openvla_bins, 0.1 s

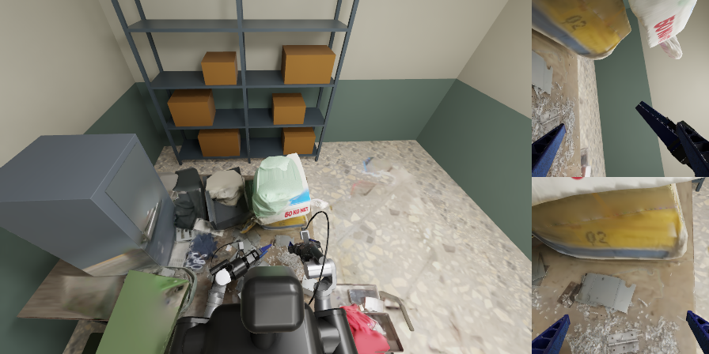R 188 354 1111, -16 -16 97, 98 -14 13, 103. L 12 390 1094, 77 -39 50, 20 -60 -78, 103. Camera 1253, 1 -69 -72

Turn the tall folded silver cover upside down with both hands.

128 128 128 128 128 128 255 133 129 123 122 137 124 255
